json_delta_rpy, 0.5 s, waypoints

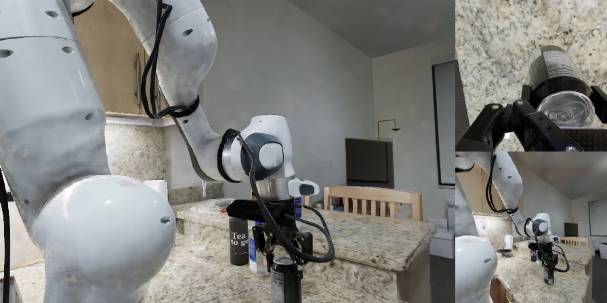R 393 -10 18, 10 -2 -99, 2 100 -1, 66. Camera -112 -338 274, 72 70 3, 70 -72 -3

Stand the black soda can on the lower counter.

{"arm": {"position": {"x": -15.6, "y": -6.9, "z": -12.0}, "rotation": {"roll": 0.9, "pitch": -2.4, "yaw": -0.5}, "grip": 0.30}}
